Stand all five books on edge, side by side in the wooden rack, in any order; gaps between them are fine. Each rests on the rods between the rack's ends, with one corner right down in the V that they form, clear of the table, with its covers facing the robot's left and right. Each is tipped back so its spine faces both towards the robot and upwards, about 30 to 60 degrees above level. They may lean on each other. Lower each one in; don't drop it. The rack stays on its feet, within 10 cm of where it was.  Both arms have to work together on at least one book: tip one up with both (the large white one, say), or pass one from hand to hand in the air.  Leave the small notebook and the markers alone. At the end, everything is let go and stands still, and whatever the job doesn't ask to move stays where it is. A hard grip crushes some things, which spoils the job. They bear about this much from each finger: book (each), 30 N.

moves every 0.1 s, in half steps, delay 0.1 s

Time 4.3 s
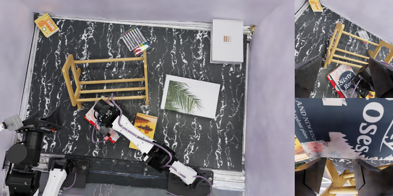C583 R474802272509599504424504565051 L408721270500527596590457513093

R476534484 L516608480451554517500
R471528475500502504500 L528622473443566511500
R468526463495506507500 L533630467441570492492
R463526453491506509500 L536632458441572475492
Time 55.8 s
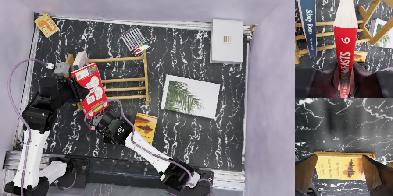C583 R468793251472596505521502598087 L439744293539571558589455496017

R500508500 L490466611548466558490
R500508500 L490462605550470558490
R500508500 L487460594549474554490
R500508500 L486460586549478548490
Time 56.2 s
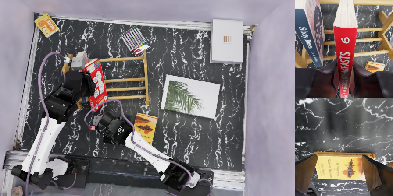C583 R468793251472596505521502598087 L443752300517578561598480499017

R500508498 L479466576546478536490
R500508498 L471482577543478530490
R500508500 L467488573540478524490
R500506500 L465494572538478521490
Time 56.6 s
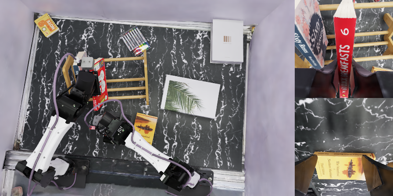C583 R468793251472596505521502598087 L446753302509575565599490497017

R500506500 L464490562534478519490
R500506498 L463486552528480519490
R500506500 L464484546526482520490
R500506500 L464482544526482520490
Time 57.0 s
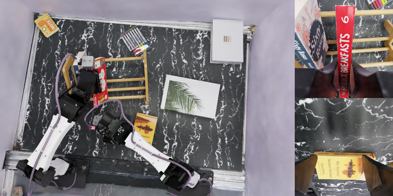C583 R468793251472596505521502598087 L446754305508572569600491497017

R500506500 L464484544526482520490
R500506500 L464482544524482520490
L464482542524482518490
L463480538522482518490
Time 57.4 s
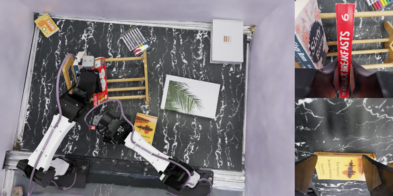C583 R468793251472596504521502598087 L446755306508571570600492498017

L463480534520482516490
L465478529517482514490
L470478523515484511490
L483476514512488501490
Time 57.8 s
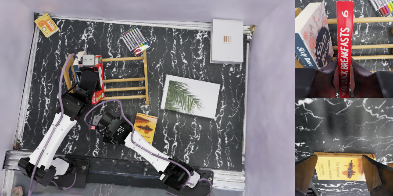C583 R468793252472596504521502598087 L443756309499568573600501501017

L497470508511492493490
L507470507509496489490
L510474503507498487490
L510476501505500489490
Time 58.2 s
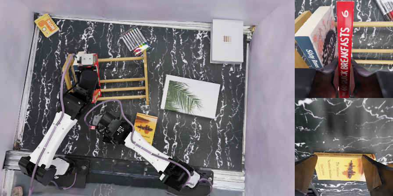C583 R468793252472596504521502598087 L440756310494566575600505504017

L510476501505500489490
L508478499505500491490
L508478499505502491490
L508478499505502493490
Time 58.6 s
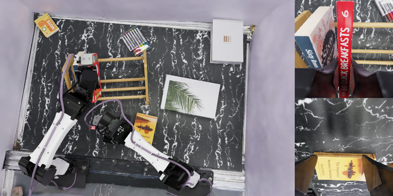C583 R468793251472596504521502598087 L441755310494566575600503506017

L506482499504502496490
L504490502
hold
L502506500
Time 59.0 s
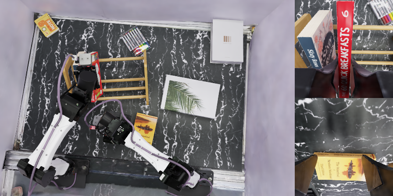C583 R468793251472596504521502598087 L441752311496564577600500505017

L500506500
L500506498
L500506498
L500506500
L500506498
L500506498
L500506500
L500506500
R502504498 L498508498502500502490
R504510498 L496512496506500501490
R506520497 L493522491514500503490
R506526497 L489528485522500504490
R506530499504500504500 L485528485527500506490
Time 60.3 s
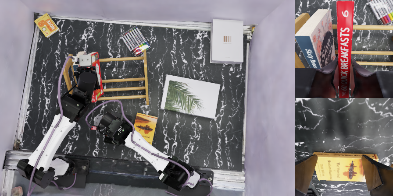C583 R470796250474596503521503598087 L441755310497563578600499505017

R504532500505500506500 L487518493531500505490
R502528504507500507500 L496516504528500503490
R499520506509500507500 L499524506520500504490
R493504511509500509500 L499520506515500505490
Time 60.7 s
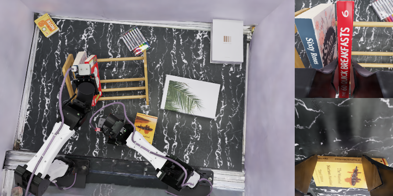C583 R473804248476597502522504598087 L439760307496555584600499505017

R493496511509500509500 L498520504509500505490
R493492513509500509500 L498522502506500503490
R497492510507500507500 L498524500504500504490
R497486510507500507500 L498528498505500506490
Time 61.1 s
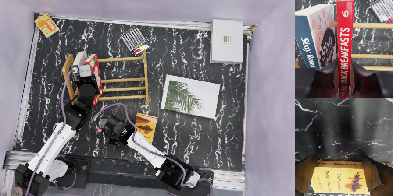C583 R473808248475597503521503598087 L439762308496551586600499505017

R495482511507498507500 L496528496503500506490
R497484510507498507500 L496532496501500506490
R497484510507500505500 L495528494501500506490
R495482513507500505500 L495530492499500506490
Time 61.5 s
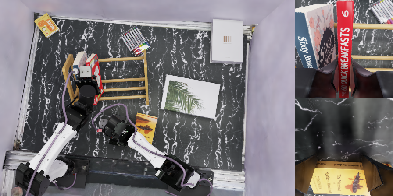C583 R473808248474597503521503598087 L439764309497550587600498505017

R495482511507500505500 L495532492499500506490
R497482510507500505500 L495530492497500506490
R495482511507500505500 L495530490497500508490
R497484510507500505500 L495528490495500509490
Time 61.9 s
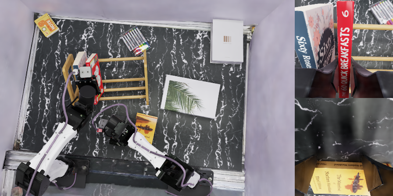C583 R473808248474596503521503598087 L439764309497549587600497505017

R497484510505500506500 L495528490495500509490
R499484508 L495528490495500509490
R501486508 L495528490495502509490
R500492504 L495528490495502507490
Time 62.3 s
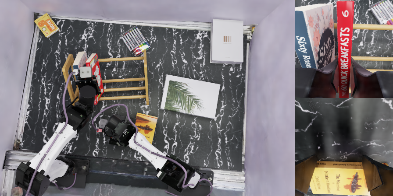C583 R472807249472596505521501598087 L439764309496548588600498505017

L493528491495500507490
L493526491492500505490
L493526491492500505490
L493526491490500505490
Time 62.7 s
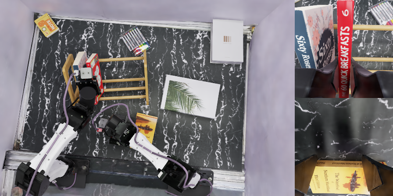C583 R473806249471596505521501598087 L440764309496546589600498505017

L493526491490500505490
L495526490490500505490
L495526490490500505490
L495526490490500505490
L495524490490500505490
L495524490490500505490
L495524490490500505490
L495522492492500505490
L495522492492500505490
L497520492492500505490
L497520492492500505490
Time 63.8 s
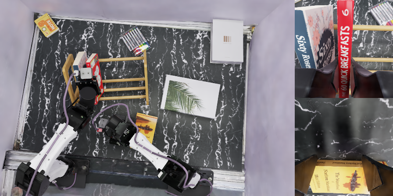C583 R473806249471596505521501598087 L440764309496546589600498505017

L495520492492500505490
L495520492492500505490
L495520492492500505490
L495520492492500505490
L495520492492500505490
L495520492492500505490
R506502499 L495520492492500505514
R514502497 L495520492492500505500
R526504494 L495520492492500505518
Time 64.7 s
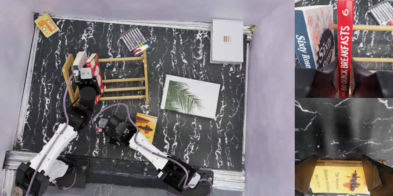C583 R473806249471596505521501598087 L439767308496549587600500505023

R537504490500498498500 L503482508506500497507
R545506488 L511440509517500490500
R543502490502494500500 L512434499517500490500
R549502487502492500500 L513418469517500490500
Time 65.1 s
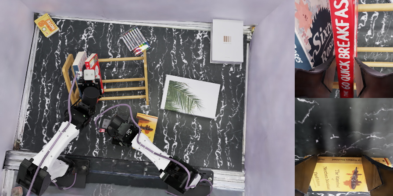C583 R476806248472596505521501598087 L438774305493556582600505504035

R557506485500490498500 L513402443519500490500
R565508482498490496500 L519400428519504490500
R568510479498490496500 L521414424519508492500
R570510477498488496500 L526450439516520500500
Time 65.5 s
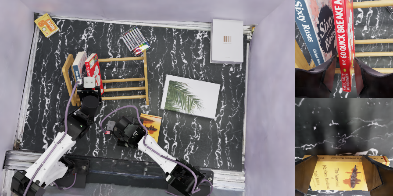C583 R483806248471596505518500598087 L440765295496553585600507500035

R570512475497488494500 L534478453513530507500
R568510476495488494500 L541490466515542513500
R568512476495488494500 L552486473519550514500
R572514475495488494500 L562478476525558512500
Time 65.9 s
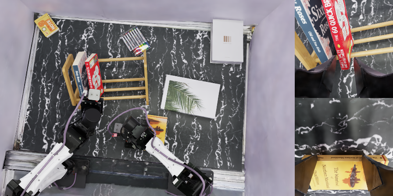C583 R490805246471596505514499599087 L442767285503554584598516486035

R576514473495488492500 L571466481529560509500
R576514473495486492500 L573462483533562507493
R576514471493486493500 L577462481533564507493
R576516471493486491500 L577464481533566505491
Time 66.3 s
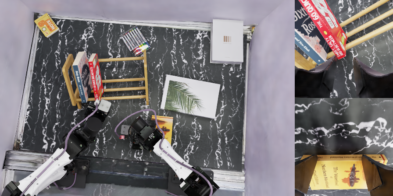C583 R499805245471596505510498600087 L446771279518553583587530462032

R578516471491486491500 L578462479533566505495
R573518469491486491500 L581462480535566505493
R571518467491488491500 L582460478535566505500
R561518466491488491500 L582462476534566503494
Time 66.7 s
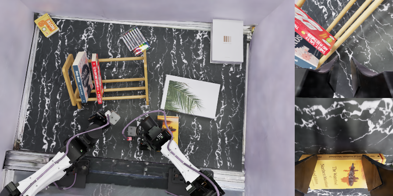C583 R507805245471596504505497600087 L452776273536553577567543440023

R551518469491490491500 L582462476536566503500
R535514471491492491500 L584462474536566501494
R521512472489494491500 L586462474536566501500
R499496472489498493500 L588460474536566501493
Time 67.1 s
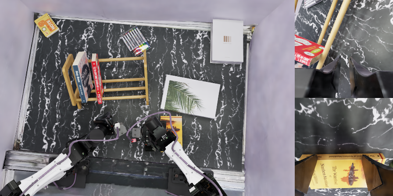C583 R511805244472596503502497600087 L458780268551553568541554427016

R481482474491504493500 L590464473536566501500
R490464481491530493500 L592470471534566503495
R507454487491556495500 L592476469534564503500
R549456491485596495500 L591476467534564503500
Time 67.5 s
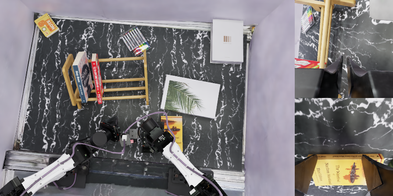C583 R508801243473596502505499600087 L466783263563554556512564424009

R579456490484624496500 L593474465534564501500
R592466493482644496500 L593474465534564501500
R589482490478652496500 L593474465534564499500
R579502487472654497500 L595472465536564497492
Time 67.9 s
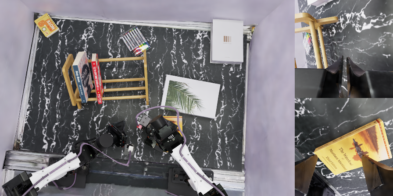C583 R518794244477597512557503582087 L474788257570558542482570431007

R575516485468656499500 L597468467536562495492
R569522483466658501495 L597464467533562493500
R567524482466658501495 L599458469533560491500
R562522478468658501494 L602450472533558487500
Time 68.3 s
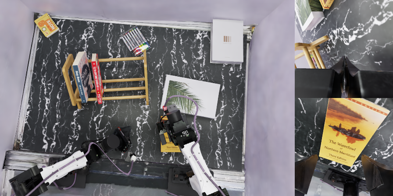C583 R529793246485598514597512521085 L480795252571564527456572446000

R560520474468656501500 L604446472531556483500
R558516474470656503500 L600446474528552481500
R558512474472656503500 L596448473526550481500
R554510475474648502500 L592448473526548479500
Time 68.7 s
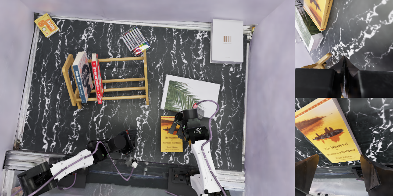C583 R538794245492599510584513447082 L487799247572568516440572465000

R550512473474640502500 L590450473524546480500
R544516474474626502500 L586450476522544478500
R540520472474614502500 L584450476520542478500
R530520473476588500500 L579446481516536476500
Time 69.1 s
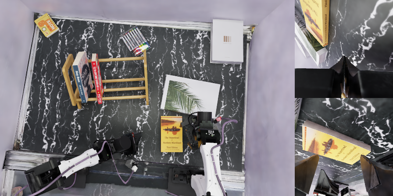C583 R546793245494600507533509406082 L492801244571570508432571483000

R523520472480566500500 L573442483512530475500
R514518475484542498500 L563440488508522475500
R508518473486526497500 L558440493506516473500
R506518473488514497500 L554442493504512476500
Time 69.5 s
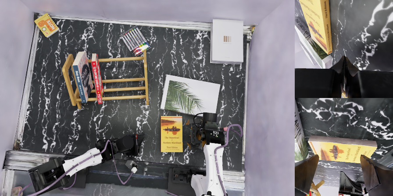C583 R548793246494600505504505400082 L495802242571570504430571493000

R503518472488508497500 L552442495502510476500
R503518472488506497500 L552442495502510476500
R505518471488506497500 L550442497502508476500
R504514476490504497500 L544450496502508478500
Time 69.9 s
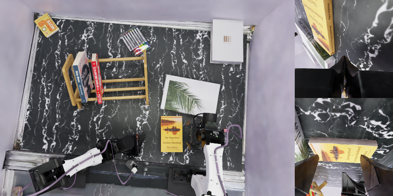C583 R549794245495600503500503400082 L497800242573569502432573495000

R502508484494502499500 L530464497502506482500
R503504492 L518478498501502488500
L508488501501500494500
L502494502
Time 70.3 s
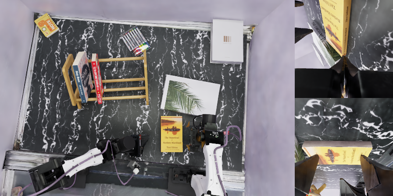C583 R549795242496600500499500400082 L501795241578562500438578498000

hold
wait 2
R500506502 L502506500500504502500
R500512504 L508510495500510502500
R499526506500496500500 L519522490500520500500
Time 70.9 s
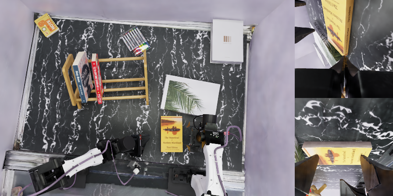C583 R549796242496600499498499400082 L502795241579561500439579498000

R499538510 L525536486500530502500
R495544513 L525546488500530502500
R492548517502494500500 L521544492500526500500
R492534519504494500500 L514526499500518498500
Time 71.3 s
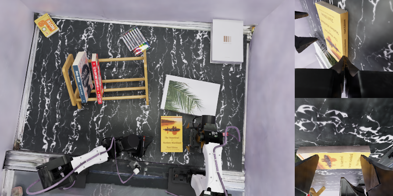C583 R549800241495600497498497400082 L506800238577563490437578505000

R492530519504496500500 L509522505500510496500
R490526517504496500500 L505518508502506496500
R489524513 L503518512
R489524511 L499522512
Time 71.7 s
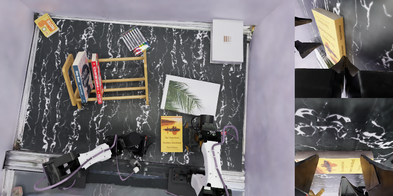C583 R548804241495600498500498400082 L508804238577562486439579509000

R489522513 L497522512
R489522513 L497522512
R489520511 L495524513
R491520511 L495526513
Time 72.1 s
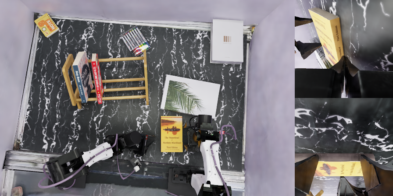C583 R547806242496600498500498400082 L508806239578561486440579510000

R491516511 L495522511
R493514509 L495520511
R493512509 L495516509
R495510509 L495512509
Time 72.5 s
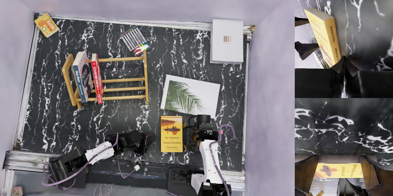C583 R547807242496600498500498400082 L509808240578561486440579510000

R495510507 L495512509
R495508507 L493510507
R495508507 L493510507
R496504504 L493510507
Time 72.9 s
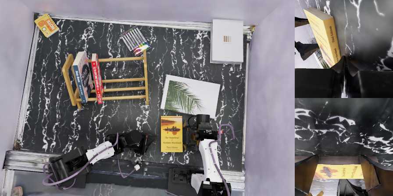C583 R546808242496600498500498400082 L509808240578561486440579510000

L493510507
L493510507
L494510503
L494510501
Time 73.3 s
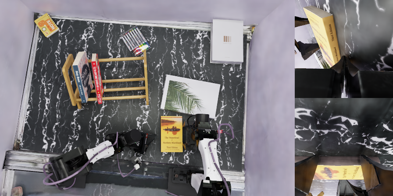C583 R546809243496600499500499400082 L509808241578560486440580510000

L494508501
L494508499
L494508499
L494508499
L494508499
L494508501
L494508499
L494508501
R498500500 L496508500
R496500500 L500506500
R488500501 L506504499
R484500500 L510500499
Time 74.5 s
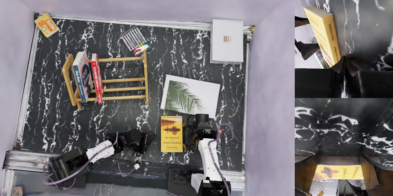C583 R546809243496600499500499400082 L509808241578560485441580510000

R484500500 L510500499
R482498500 L512498499
R482498502 L514498497
R482498502 L514498497
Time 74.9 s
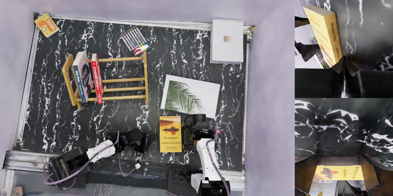C583 R544809243497600498501498400082 L510808241578561485440579510000

R484498502 L512496497
R486498503 L510496499
R488498503 L508496499
R490498503 L508496497
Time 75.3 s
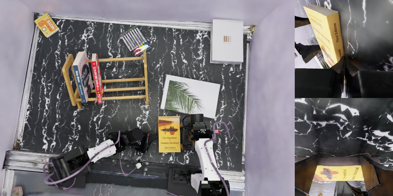C583 R543809243498600498501498400082 L511808242578561485439579510000

R490498501 L508496497
R490496501 L508496497
R490496501 L508496497
R490496501 L508496497
R490496501503502506500 L508496497
